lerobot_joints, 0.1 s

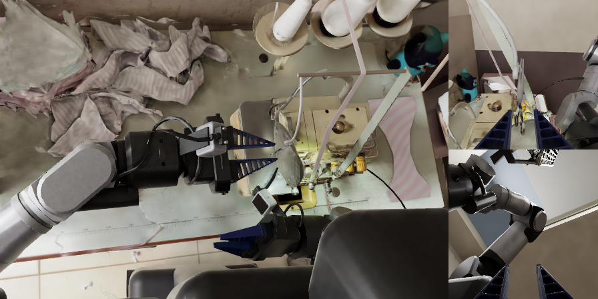R joints -6 -46 59 -100 16 -55 60, 115 43 225, 8 97 25, -48 25 -84, 28. L joints -13 57 -23 -130 -52 -37 -18, 258 -18 357, 7 -100 0, -100 -7 6, 24. Camera 142 196 1012, 18 -20 -96, -3 -98 20
{"right_j1.pos": -5.8, "right_j2.pos": -45.8, "right_j3.pos": 59.5, "right_j4.pos": -100.3, "right_j5.pos": 16.0, "right_j6.pos": -55.3, "right_j7.pos": 60.1, "right_grip.pos": 27, "left_j1.pos": -13.0, "left_j2.pos": 56.9, "left_j3.pos": -23.3, "left_j4.pos": -129.7, "left_j5.pos": -51.6, "left_j6.pos": -36.8, "left_j7.pos": -18.3, "left_grip.pos": 23}

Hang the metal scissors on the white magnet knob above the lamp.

{"right_j1.pos": -5.8, "right_j2.pos": -45.8, "right_j3.pos": 59.5, "right_j4.pos": -100.3, "right_j5.pos": 16.0, "right_j6.pos": -55.3, "right_j7.pos": 60.1, "right_grip.pos": 28, "left_j1.pos": -8.6, "left_j2.pos": 58.9, "left_j3.pos": -17.4, "left_j4.pos": -129.7, "left_j5.pos": -47.3, "left_j6.pos": -40.6, "left_j7.pos": -16.1, "left_grip.pos": 24}
